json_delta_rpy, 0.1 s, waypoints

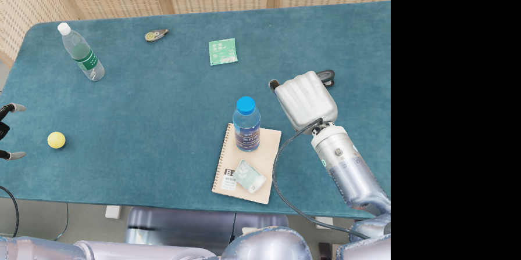R 359 -254 251, 23 34 -91, 76 52 39, 71, tips -25 85 124, -36 150 134, -33 84 76, -47 88 63, -61 83 52. L 294 366 233, 42 -48 -77, 87 -3 49, 96, tips 5 77 133, 17 163 142, 24 80 83, 42 84 81, 55 82 65. Camera 3 -198 858, 43 19 -88, 10 -98 -16

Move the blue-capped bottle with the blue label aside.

{"right": {"position": {"x": 15.0, "y": 40.8, "z": 2.0}, "rotation": {"roll": -6.0, "pitch": 1.6, "yaw": 5.8}, "grip": 0.69}}
